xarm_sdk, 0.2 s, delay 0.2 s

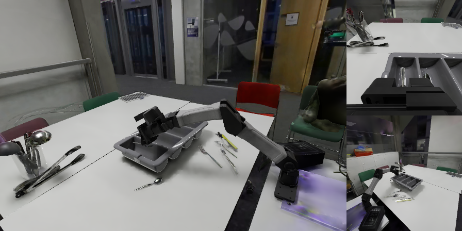R 639 185 126, 85 0 -52, 1 -100 0, 5. Camera 14 753 646, 55 -73 -41, -81 -58 -5
arm.set_servo_cartesian([639.1, 185.0, 125.5, 179.6, -58.3, 0.8])
arm.set_gripper_position(57)

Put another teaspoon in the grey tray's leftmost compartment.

arm.set_servo_cartesian([645.9, 183.7, 75.4, 179.1, -58.1, 0.6])
arm.set_gripper_position(0)
